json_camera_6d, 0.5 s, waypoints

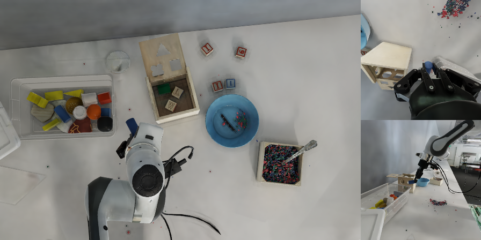R -131 45 1158, -17 -27 95, -87 48 -2, 28. Camera 1301, 0 -7 -100
{"arm": {"position": [-0.131, 0.045, 1.158], "rotation": [0.453, 0.833, 0.317, -0.874, 0.485, -0.024], "gripper": 0.028}}

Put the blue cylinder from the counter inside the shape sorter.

{"arm": {"position": [-0.074, -0.013, 1.086], "rotation": [0.665, 0.732, 0.150, -0.736, 0.676, -0.036], "gripper": 0.000}}
